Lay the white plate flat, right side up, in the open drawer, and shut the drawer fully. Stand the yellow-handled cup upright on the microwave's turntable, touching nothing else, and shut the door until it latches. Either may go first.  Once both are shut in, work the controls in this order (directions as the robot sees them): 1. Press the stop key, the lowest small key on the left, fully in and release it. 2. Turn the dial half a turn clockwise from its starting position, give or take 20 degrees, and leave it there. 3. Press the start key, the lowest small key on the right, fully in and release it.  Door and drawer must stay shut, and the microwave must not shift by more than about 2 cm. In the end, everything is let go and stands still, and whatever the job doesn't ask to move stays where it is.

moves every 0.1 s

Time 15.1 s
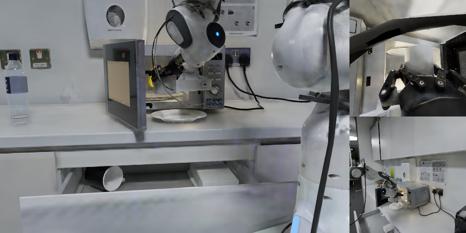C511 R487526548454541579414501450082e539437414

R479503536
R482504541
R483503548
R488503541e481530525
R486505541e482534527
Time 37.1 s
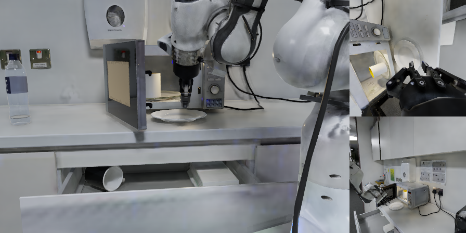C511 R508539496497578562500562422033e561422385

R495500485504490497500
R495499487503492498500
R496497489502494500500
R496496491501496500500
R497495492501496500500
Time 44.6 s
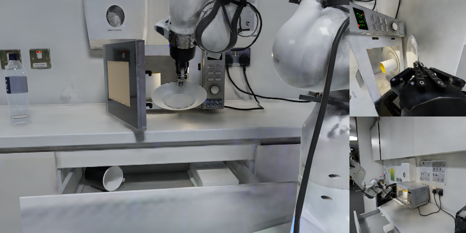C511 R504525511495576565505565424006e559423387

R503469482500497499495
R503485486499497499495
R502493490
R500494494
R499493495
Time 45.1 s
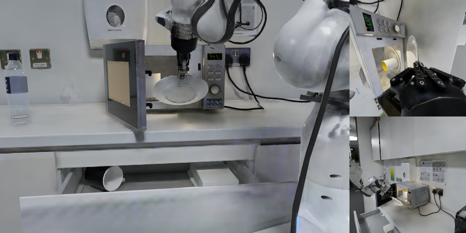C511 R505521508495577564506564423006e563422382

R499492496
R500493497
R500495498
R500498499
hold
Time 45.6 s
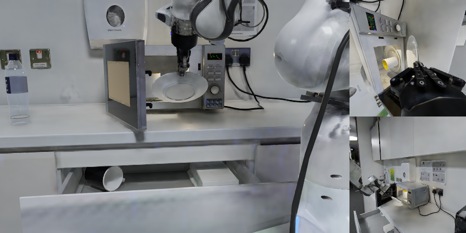C511 R505519507494577564508564424006e564422380

hold
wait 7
R503501492500508500495
R506501483500516500495
R508499475501523501495
R509495469502526501495
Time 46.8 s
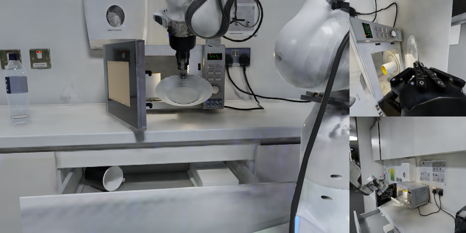C511 R507521503504578562496562422006e564422378

R511493467502527501495
R514492466503527501495
R515493466502527501495
R515495466502527501495
R514496466502528501495
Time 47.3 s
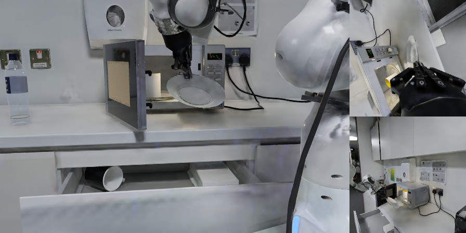C511 R511520491525578557470562427005e565421372

R513496467502528501495
R513496468502528501495
R512494470503528500495
R512493472503528500495
R511492473503528500495
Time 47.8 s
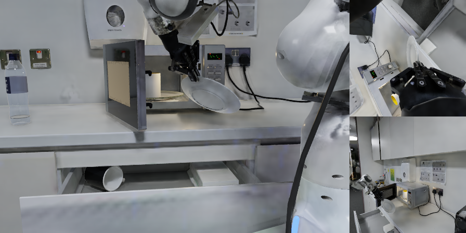C511 R516521478542579544447561441005e565421370

R510492473503528500495
R510492473503528499495
R509493474503528499495
R509494474503528499495
R507497474502528499495
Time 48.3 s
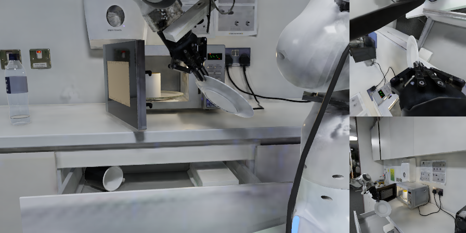C511 R520520465554580527429560463005e564421369

R507500474502529498495
R500511474502527498495
R494521473502525497495
R492522480502520497495
R488528485502514496495
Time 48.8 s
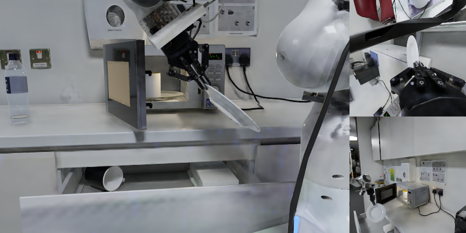C511 R520525454558581510421559484005e560422372

R484532489502510496495
R481537490502507497495
R483530494502505498495
R483533496503504498495
R483536497503503499495
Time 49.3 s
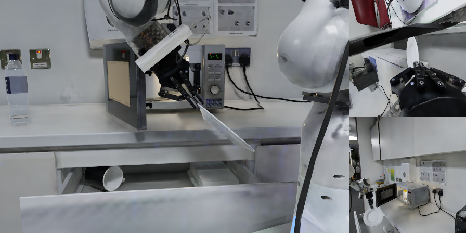C511 R515537449560579506421561488005e554422378

R482542496503503499495
R486535497502502499495
R490539496502502498495
R492542497502502498495
R492547497503502499495
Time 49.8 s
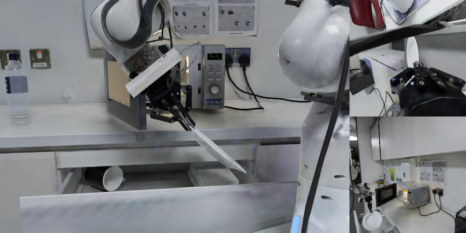C511 R510550446560580505421560489005e547424386

R494538499503501499495
R498540500503500498495
R500542501504500498495
R500547501504500498495
R501539501504500498495
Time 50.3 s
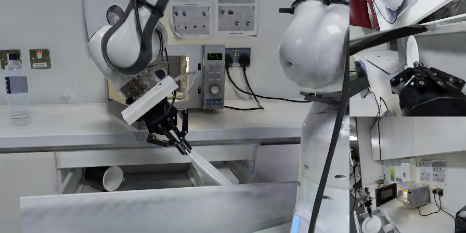C511 R508565445560580504421560489005e540428393

R499541502503500498495
R497543503503500498495
R495542504503500499495
R490545505503500499495e475524533
R486547505503500498495e472528534
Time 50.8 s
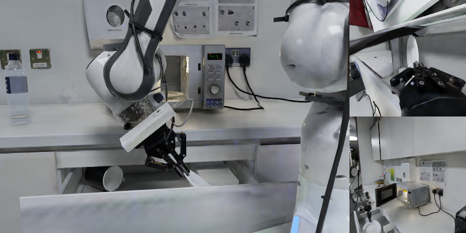C511 R507579443561579505421561489006e532433400

R486540506503501499495
R484541505
R485543504
R486544503
R488540501
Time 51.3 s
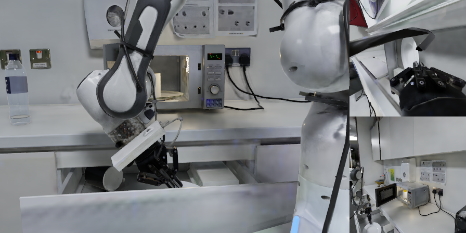C511 R502588444562578506422562490008e525440407

R490538500
R492535500
R493533501
R494531500
R495531500
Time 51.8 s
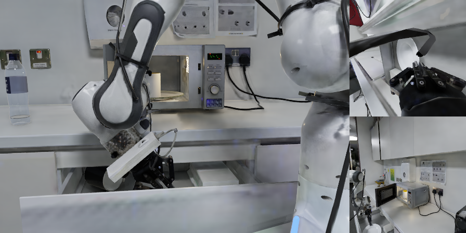C511 R500594444563578506423563490010e521444410

R496531500
R496531500
R497531500
R497529500
R498526500
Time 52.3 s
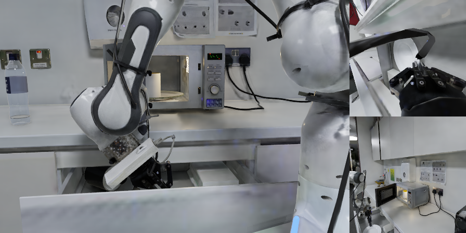C511 R499597444563578506423563490012e519447412

R499523500
R500521500
R500520500
R501518500
R502512500
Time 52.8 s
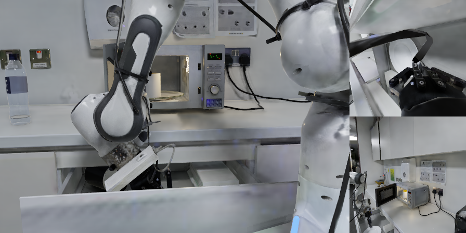C511 R498601444561579507422562491013e518449413

R501506501
hold
R499497501
R499497501
R499497501
R499497501
R499497501
R499497501
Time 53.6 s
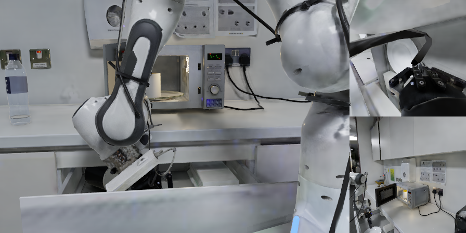C511 R499603444561579506422562492013e517450414

R499497500
R499497499
R499497499
R499497499
R499497499500499500515
R499497499500499500515
R499497499500499500515
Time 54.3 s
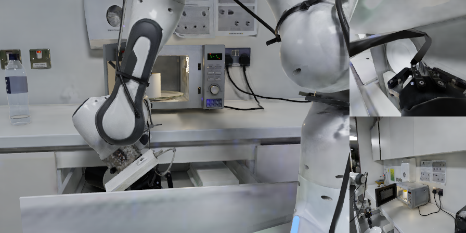C511 R498604444561579506421561492025e517450415

R502497500500499499506
R503497501
R504497501
R504497500
R504497500
R504498500
R504498500
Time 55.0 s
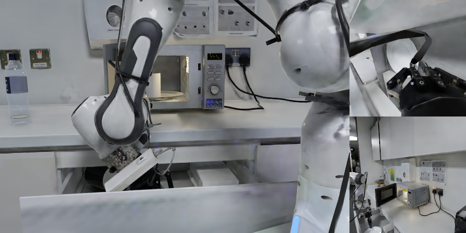C511 R498603444561579507421561491029e518450414

R503498499
R493484498
R483470496500499501500
R477452491499496504500
R474439485498494507500
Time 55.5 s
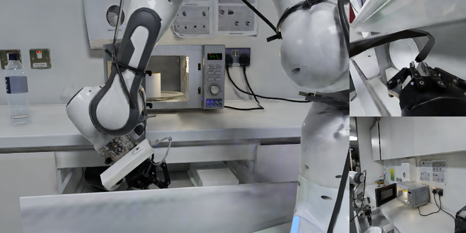C511 R494595444560580509421560489029e520446411

R476434474497489508472
R481433465497485508472
R482441458496480507475
R481449454495478505485
R481461454496477503495
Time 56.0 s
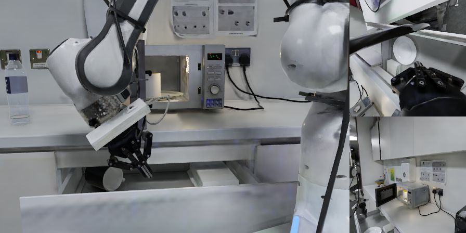C511 R484573433550585519422553468000e531432395

R481469455496478501500
R485480463497483500500
R486485462496483500500
R485488459496482499500
R487491463497485499500
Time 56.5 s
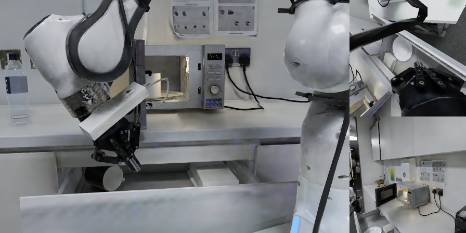C511 R479566420544585529433553447000e536427385

R488492459498484499500
R488493455498483498500
R490495459498485498500
R490499457499484498500
R491504456499482497500
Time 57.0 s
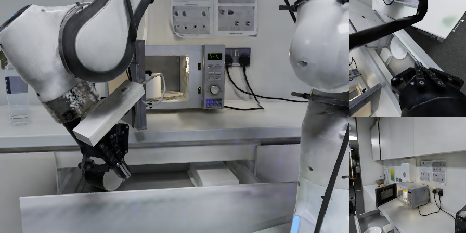C511 R476564406539584537448554434000e537426380

R492506461499484497500
R492519469500486498500
R491531476500488498500
R490542480499490498500
R489553487498494499500
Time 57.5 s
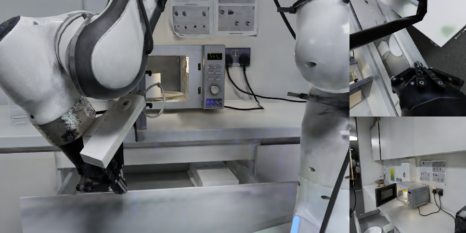C511 R476570398535581546464558426000e533428380

R488558493497498500500
R487560500
R486548500497502501500e459527519
R484539504499501501500e464524514
R483530508501499500500
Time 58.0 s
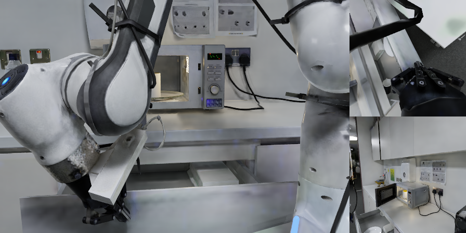C511 R476585401536581547468558425000e521435387

R482522514502497500500
R483517518502496499500
R484514522502496498500
R485513524502495497500
R485511534503495496500
